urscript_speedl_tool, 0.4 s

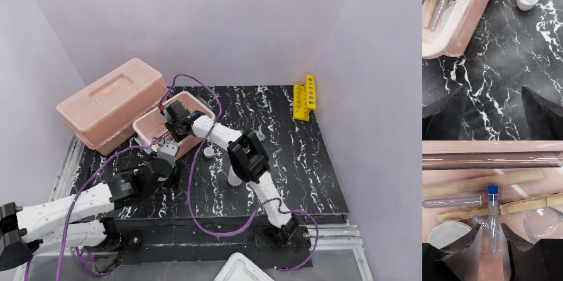R -128 849 563, -39 82 42, 73 0 68, 22. L -128 756 356, 30 58 76, 93 0 -37, 66. Camera 897, 1 84 54, 100 -2 0

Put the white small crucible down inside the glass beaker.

speedl(in_tool([0.058, 0.021, -0.108, 0.00, 0.01, 0.00]), a=5) # right
rq_move(193) # right
speedl(in_tool([0.000, 0.000, 0.000, 0.00, 0.00, 0.00]), a=5) # left
rq_move(72) # left
